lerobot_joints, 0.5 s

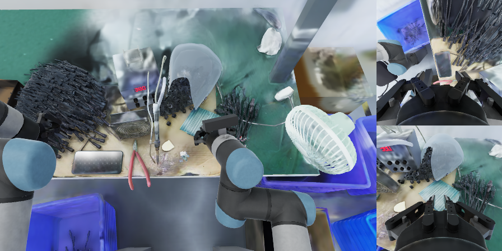R joints -187 -115 129 -145 -74 -15, 453 -106 58, 67 19 -72, 25 -97 -3, 26. L joints -184 -108 90 -71 -100 -84, 343 315 156, -4 -17 -98, 98 -17 -1, 85. Camera 142 -37 748, 42 0 -91, -1 -100 0
{"right_j1.pos": -187.4, "right_j2.pos": -115.1, "right_j3.pos": 129.3, "right_j4.pos": -145.3, "right_j5.pos": -73.9, "right_j6.pos": -14.7, "right_grip.pos": 30, "left_j1.pos": -184.3, "left_j2.pos": -108.0, "left_j3.pos": 90.4, "left_j4.pos": -71.0, "left_j5.pos": -100.2, "left_j6.pos": -84.3, "left_grip.pos": 100}

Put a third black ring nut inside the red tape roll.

{"right_j1.pos": -178.7, "right_j2.pos": -99.9, "right_j3.pos": 129.4, "right_j4.pos": -173.3, "right_j5.pos": -74.8, "right_j6.pos": -10.9, "right_grip.pos": 30, "left_j1.pos": -184.3, "left_j2.pos": -108.0, "left_j3.pos": 90.4, "left_j4.pos": -71.0, "left_j5.pos": -100.2, "left_j6.pos": -84.3, "left_grip.pos": 100}
